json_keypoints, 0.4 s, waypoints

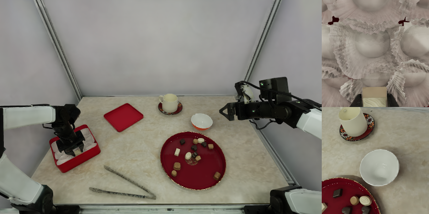R 323 -293 237, 69 38 -62, 35 -92 -17, 90. L 248 389 50, 1 -1 -100, 62 -78 1, 27. Camera -166 0 666, 77 0 -64, 0 -100 -1
{"right": {"points": [239.5, -338.4, 311.3, 303.6, -242.5, 247.0, 341.6, -344.1, 227.8]}, "left": {"points": [247.5, 389.6, 170.0, 262.7, 370.5, 50.2, 233.6, 407.2, 49.8]}}

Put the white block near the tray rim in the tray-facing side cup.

{"right": {"points": [239.4, -338.3, 311.6, 303.5, -242.5, 247.2, 341.4, -344.1, 228.0]}, "left": {"points": [246.8, 389.3, 152.7, 264.1, 365.2, 32.6, 227.5, 412.2, 32.7]}}
